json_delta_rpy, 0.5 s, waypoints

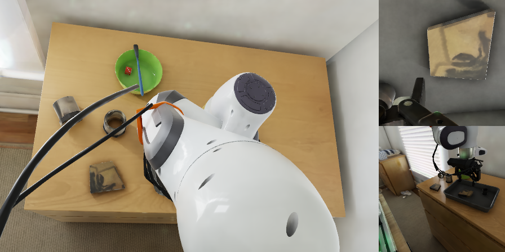R 520 -185 70, 5 1 -100, -13 99 1, 87. Camera 287 4 850, 32 -20 -93, 4 -97 23

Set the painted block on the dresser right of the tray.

{"arm": {"position": {"x": -11.6, "y": -9.7, "z": -1.7}, "rotation": {"roll": -0.7, "pitch": 3.1, "yaw": 0.2}, "grip": 0.99}}
